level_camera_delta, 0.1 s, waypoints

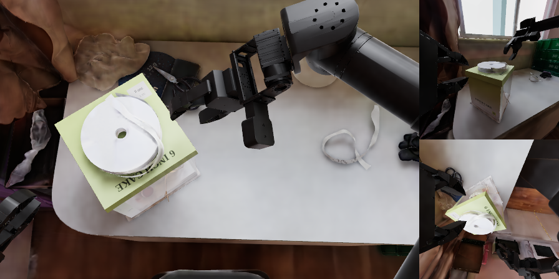R -48 683 266, -65 75 -11, -74 -66 -13, 70. L -345 681 94, 47 34 81, -17 94 -30, 33. Camera 992, 0 95 30, 100 0 0

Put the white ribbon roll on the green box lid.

R503496501500500501501 L500500499500500500501
